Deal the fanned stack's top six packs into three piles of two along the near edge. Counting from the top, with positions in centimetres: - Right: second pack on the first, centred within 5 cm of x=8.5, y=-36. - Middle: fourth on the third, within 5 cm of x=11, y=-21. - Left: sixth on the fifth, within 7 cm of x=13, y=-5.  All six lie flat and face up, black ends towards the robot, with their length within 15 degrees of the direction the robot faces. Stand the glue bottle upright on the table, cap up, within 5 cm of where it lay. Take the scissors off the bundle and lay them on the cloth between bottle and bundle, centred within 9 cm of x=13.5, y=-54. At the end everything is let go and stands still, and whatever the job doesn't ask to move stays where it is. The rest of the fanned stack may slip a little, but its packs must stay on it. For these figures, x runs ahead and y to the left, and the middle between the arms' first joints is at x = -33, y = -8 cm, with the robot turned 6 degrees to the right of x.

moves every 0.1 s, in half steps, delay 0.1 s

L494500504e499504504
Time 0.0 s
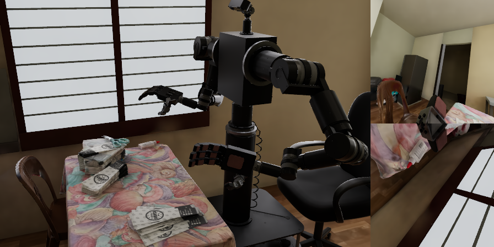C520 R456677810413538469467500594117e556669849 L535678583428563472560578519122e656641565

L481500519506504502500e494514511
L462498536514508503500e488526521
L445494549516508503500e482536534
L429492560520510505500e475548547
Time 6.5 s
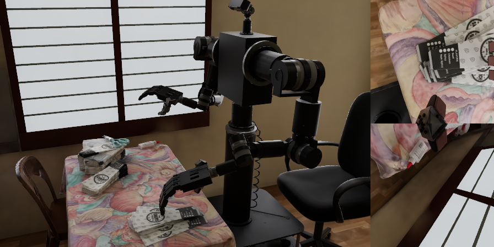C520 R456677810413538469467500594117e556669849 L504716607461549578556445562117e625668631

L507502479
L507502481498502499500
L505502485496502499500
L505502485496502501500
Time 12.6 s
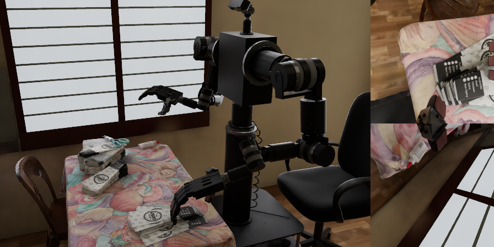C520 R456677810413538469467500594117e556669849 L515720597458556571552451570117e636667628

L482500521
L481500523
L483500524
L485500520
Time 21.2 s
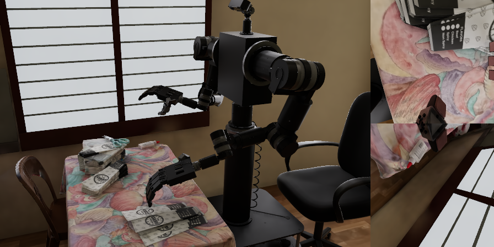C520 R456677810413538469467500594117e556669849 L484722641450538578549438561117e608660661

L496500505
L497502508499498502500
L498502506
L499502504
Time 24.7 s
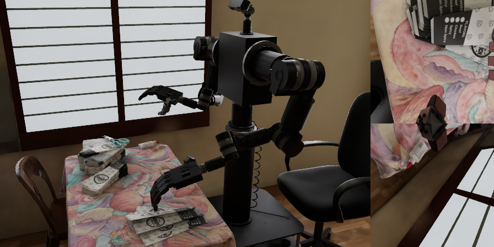C520 R456677810413538469467500594117e556669849 L491722633446538575546440565117e614661660

L510496484
L508496484
L505486493499502497500
L503476499
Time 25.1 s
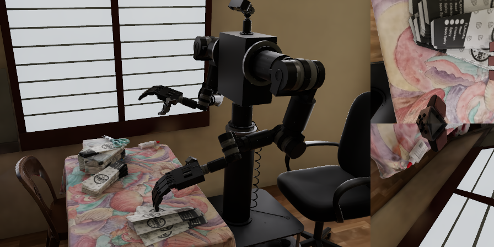C520 R456677810413538469467500594117e556669849 L493720630447539576547439564117e615662658

L500470500498504499500
L502472501
L502472501499504497500
L502482501
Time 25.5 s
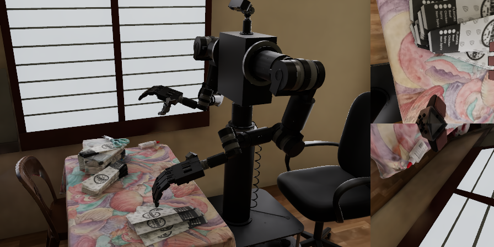C520 R456677810413538469467500594117e556669849 L493714630450540577548439563117e614661660

L499492497
hold
hold
hold
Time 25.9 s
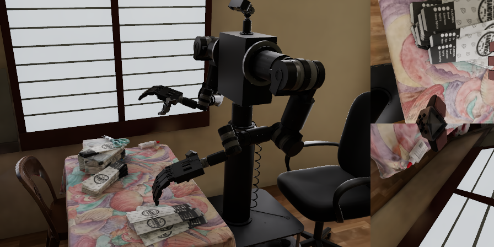C520 R456677810413538469467500594117e556669849 L493713630450540577548439563117e612661660

hold
L488500498504504499500
L477500494506510500500
L472500490506512500500
L472500490507512498500
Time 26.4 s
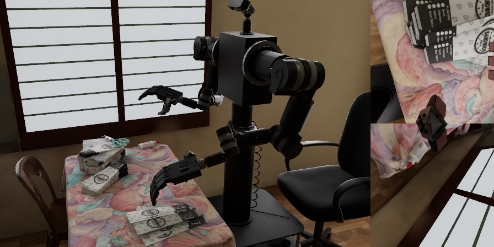C520 R456677810413538469467500594117e556669849 L489714629455537581551436557117e609663654

L474498489504510499500
L474498489504510499500
L474500491507510498500e478514442
L472500490506510500500e477514437
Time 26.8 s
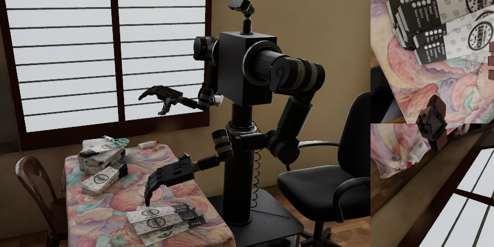C520 R456677810413538469467500594117e556669849 L484713628462533587555432549117e603666644

L474502489504512499500
L472500488505510498500
L482500492503506499500
L487508495502504501500
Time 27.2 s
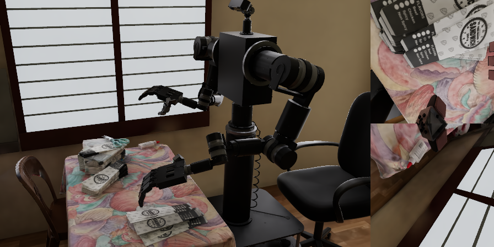C520 R456677810413538469467500594117e556669849 L479714626468530590557431544117e598667635

L487516495504506501500
L492520497
L499526497
L507518511
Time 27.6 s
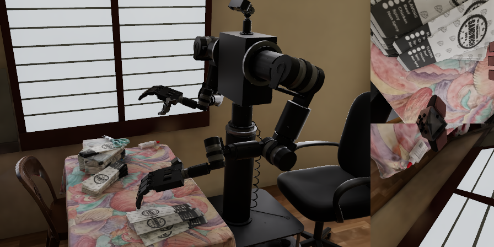C520 R456677810413538469467500594117e556669849 L477717625471529591559430541117e596667630

L512506521
L512502525
L508502520
L510502520
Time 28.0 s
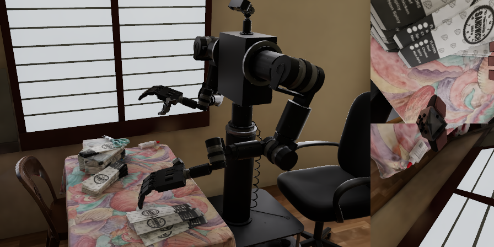C520 R456677810413538469467500594117e556669849 L479719630471529591559430541117e599667633

L513502524
L512504525
L512504525
L511502523
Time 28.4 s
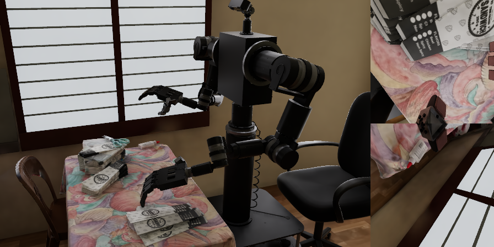C520 R456677810413538469467500594117e556669849 L482720635471529591559430541117e601667637

L511504523
L512506525
L510506520
L511506518
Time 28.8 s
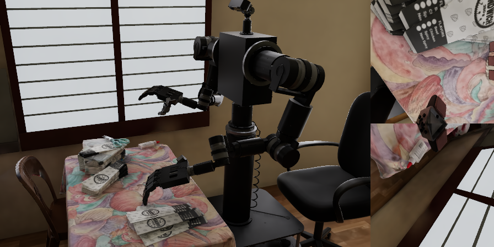C520 R456677810413538469467500594117e556669849 L484720639471529591559430541117e604667640

L511506523
L512508525
L507504515
L509502516
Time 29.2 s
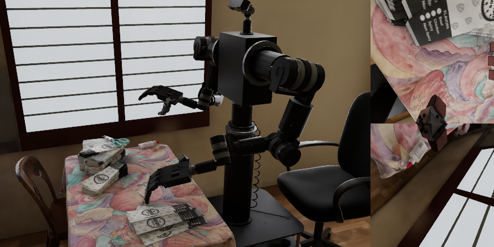C520 R456677810413538469467500594117e556669849 L486722643471529591559430541117e606666644

L511502523
L512504527
L512504525
L512504525e520500505
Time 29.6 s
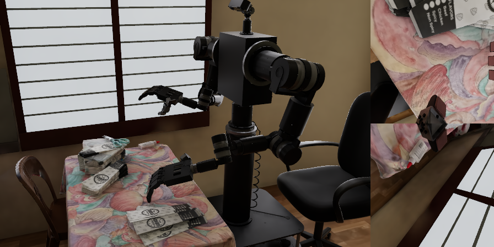C520 R456677810413538469467500594117e556669849 L488722648471529591559430541117e608666646

L507502515e514502496
L510502514
L512502521
L514502526
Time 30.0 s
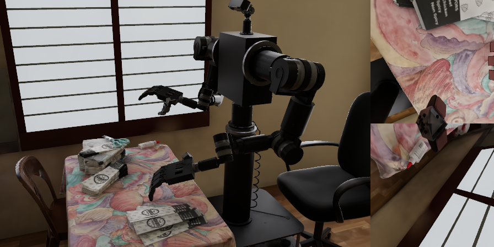C520 R456677810413538469467500594117e556669849 L490722652471529591559430541117e612666648

L512502525
L512502527
L514502528
L513502524e516500501
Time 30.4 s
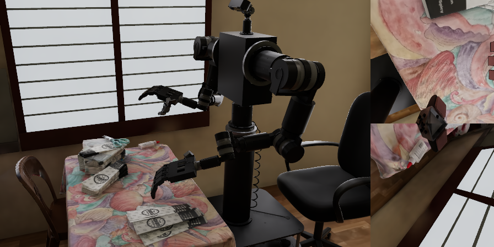C520 R456677810413538469467500594117e556669849 L492723657471529591559430541117e614665651

L511502523e517502500
L513502524
L514502526
L514502526
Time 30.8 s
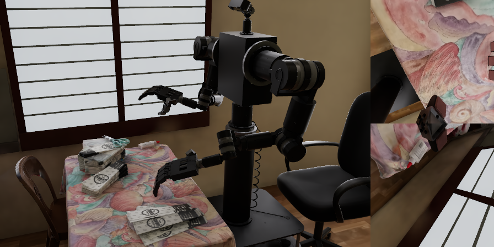C520 R456677810413538469467500594117e556669849 L495723663471529591559430541117e618664654

L512502525
L512502527
L511500523
L506488513e510498501
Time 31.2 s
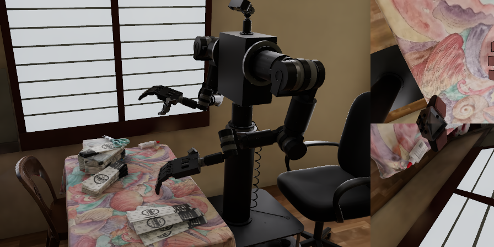C520 R456677810413538469467500594117e556669849 L497723667471529591559430541117e620663656

L502476505e506500502
L501474498
L500480500
L499482497
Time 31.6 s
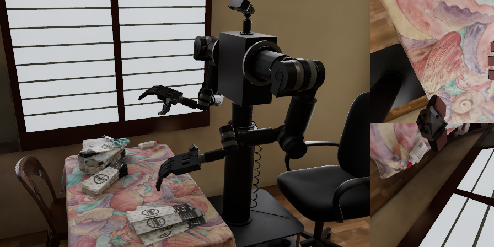C520 R456677810413538469467500594117e556669849 L498718668471529591559430541117e621662658

L499480496
L496486488
L493490483
L491494478
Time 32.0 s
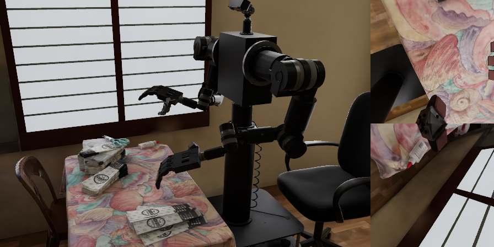C520 R456677810413538469467500594117e556669849 L497715666471529591559430541117e620662658

L490496475
L488496473
L488498473
L488498475
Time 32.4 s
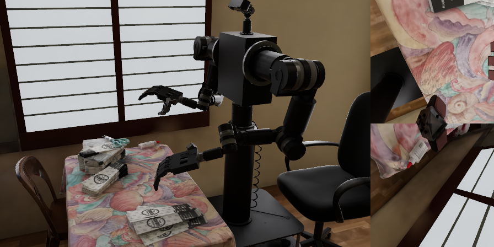C520 R456677810413538469467500594117e556669849 L495714661471529591559430541117e618663655

L488498475
L488496473e491512471
L494498481e496508475
L494500481
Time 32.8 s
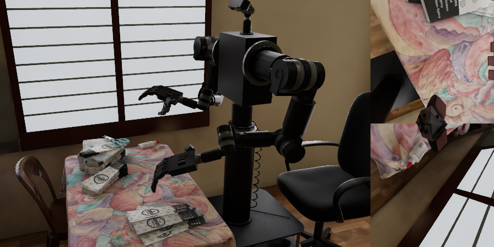C520 R456677810413538469467500594117e556669849 L493714655471529591559430541117e615665650

L489498477
L488496475
L490496473
L488498473
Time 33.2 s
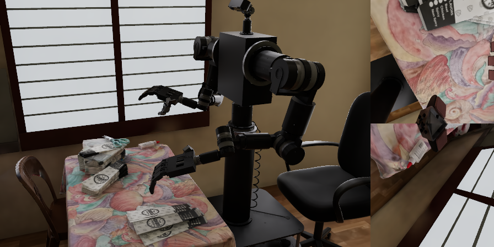C520 R456677810413538469467500594117e556669849 L491713650471529591559430541117e613667646

L488498473
L488498473
L491498482
L493498483
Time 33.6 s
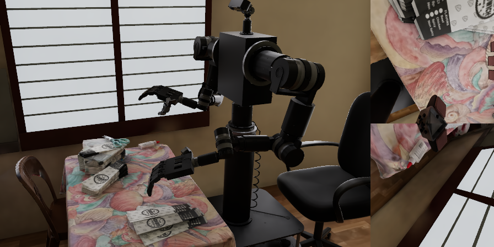C520 R456677810413538469467500594117e556669849 L488713646471529591559430541117e610668641

L491498478
L488496473
L488496473
L488498473
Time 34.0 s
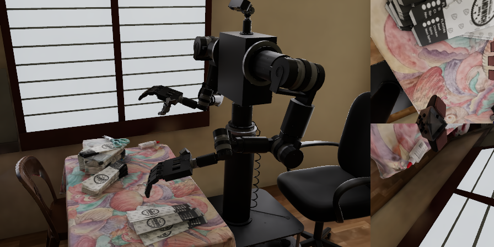C520 R456677810413538469467500594117e556669849 L486712640471529591559430541117e608668638

L490498475
L490498475
L492498480
L493498483
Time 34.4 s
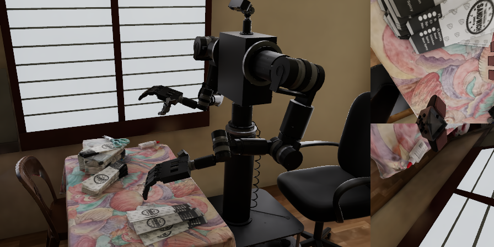C520 R456677810413538469467500594117e556669849 L484712636471529591559430541117e606669634

L493498483
L493498483
L493498485
L494498487
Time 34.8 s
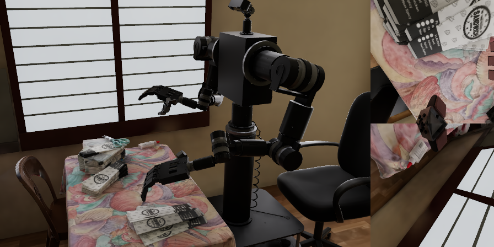C520 R456677810413538469467500594117e556669849 L483712632471529591559430541117e604669631

L496498488
L496498488
L495500490
L496500492
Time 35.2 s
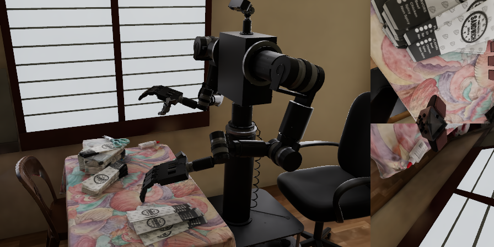C520 R456677810413538469467500594117e556669849 L482711630471529591559430541117e603669629

L496498492
L496498492
L498500493
L498500493
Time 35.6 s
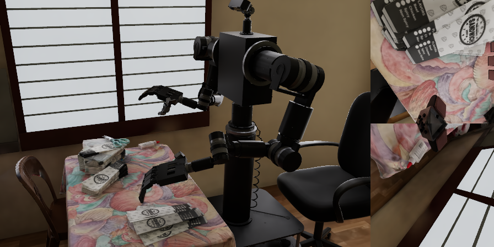C520 R456677810413538469467500594117e556669849 L481711628471529591559430541117e602669628

L498500495
L498500495
L499500496
L499500496
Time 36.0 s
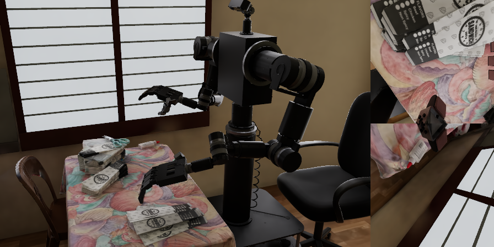C520 R456677810413538469467500594117e556669849 L481711627471529591559430541117e602669627

L498500495
L498498495
L498498495
L498500495
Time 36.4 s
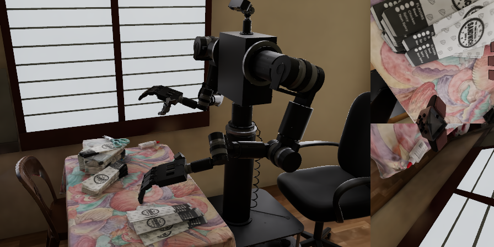C520 R456677810413538469467500594117e556669849 L480711626471529591559430541117e601669626

L499500496
L499500496
L498500495
hold
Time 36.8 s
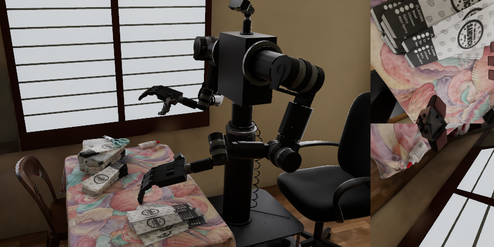C520 R456677810413538469467500594117e556669849 L480711625471529591559430541117e601669625

hold
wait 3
L497508501500500500488
L494514500500500500488
L494516500501500498513
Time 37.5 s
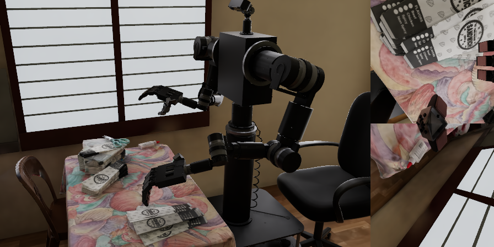C520 R456677810413538469467500594117e556669849 L479712625471529591559430541105e601669625

L496516501500500500512
L497514501
L499514502
L500514500
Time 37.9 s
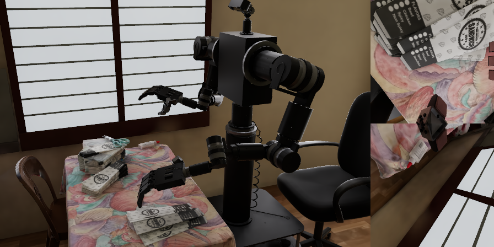C520 R456677810413538469467500594117e556669849 L479715625471529591559430541118e600669624

L500512500
L500510500
L500510500
L500508500
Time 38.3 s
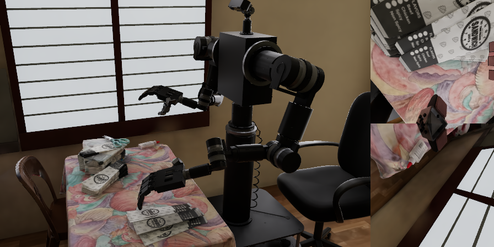C520 R456677810413538469467500594117e556669849 L479718625471529591559430541118e600669623

L500504500
L499502502
L501502503
L502500505
L502500505
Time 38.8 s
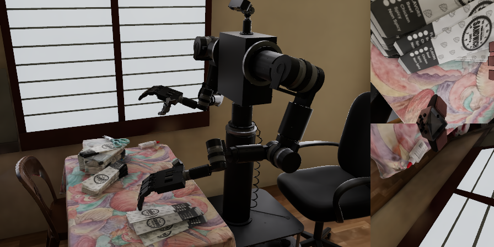C520 R456677810413538469467500594117e556669849 L479719626471529591559430541118e600669623

L502500505
L504500506
L502502505
L502502505
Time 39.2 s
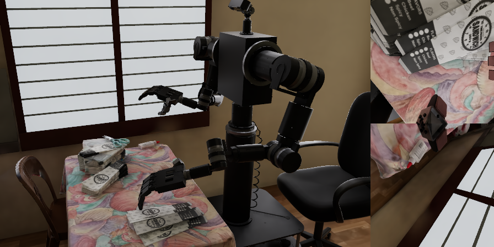C520 R456677810413538469467500594117e556669849 L479719626471529591559430541118e601669624

L502500505
L502500505
L502500505
L502502505
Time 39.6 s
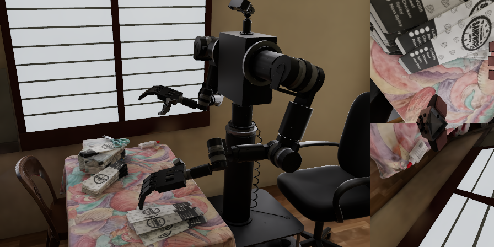C520 R456677810413538469467500594117e556669849 L480719628471529591559430541118e602669625

L502502505
L502500505
L502500505
L502500505
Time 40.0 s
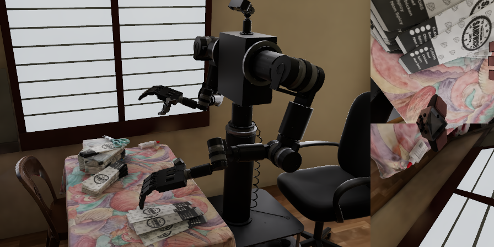C520 R456677810413538469467500594117e556669849 L480719628471529591559430541118e602669626

L501500503
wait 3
L506502513
L511504523
L512504525
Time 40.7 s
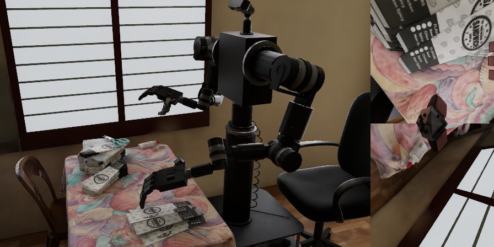C520 R456677810413538469467500594117e556669849 L481719631471529591559430541118e603669628

L512504525
L512504527
L507502517
L507504515
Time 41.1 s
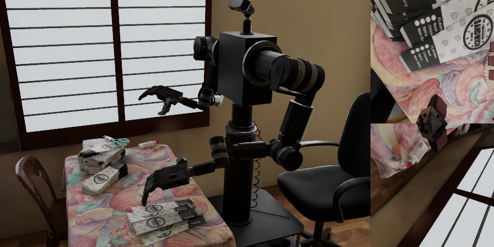C520 R456677810413538469467500594117e556669849 L483720635471529591559430541118e606669632

L512506521
L512506521
L510506520
L511506523
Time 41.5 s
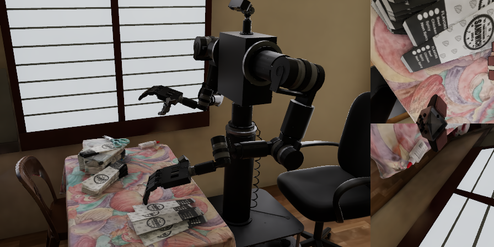C520 R456677810413538469467500594117e556669849 L485721640471529591559430541118e608669635

L512506525
L507504517
L509504518
L511504523
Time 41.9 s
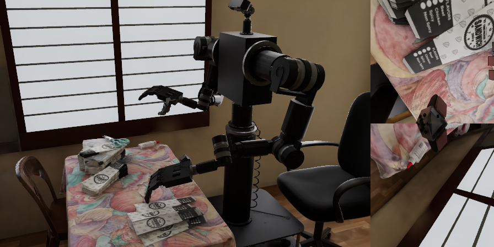C520 R456677810413538469467500594117e556669849 L487722644471529591559430541118e610668638

L512502525
L512502525
L512502525
L510502520
